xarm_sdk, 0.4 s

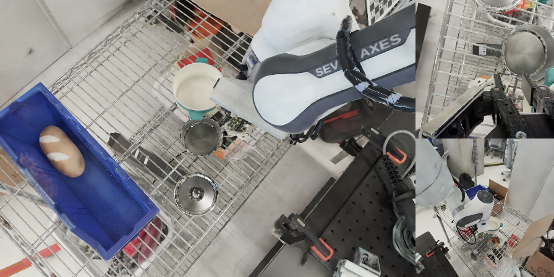R 581 89 91, 8 28 -96, 93 32 17, 30. Camera 417 325 748, 25 -24 -94, -70 -71 0
arm.set_servo_cartesian([580.7, 88.5, 91.1, 170.0, -14.0, 111.2])
arm.set_gripper_position(284)

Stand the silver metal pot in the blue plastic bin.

arm.set_servo_cartesian([579.0, 114.5, 46.5, 169.9, -13.9, 112.1])
arm.set_gripper_position(243)
